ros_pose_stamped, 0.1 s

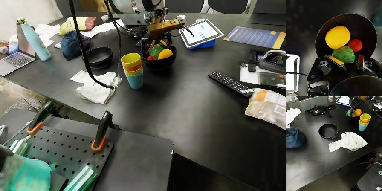R 673 -101 41, -1 0 -100, -59 81 1, 85. Camera 43 -297 425, 63 32 -71, 33 -94 -13
pose: {position: {x: 0.6729, y: -0.1013, z: 0.0414}, orientation: {x: 0.309, y: -0.951, z: -0.001, w: 0.007}}
gripper: {position: 0.0852}

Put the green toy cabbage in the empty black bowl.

pose: {position: {x: 0.6770, y: -0.1010, z: 0.0411}, orientation: {x: 0.302, y: -0.953, z: 0.001, w: 0.003}}
gripper: {position: 0.0452}
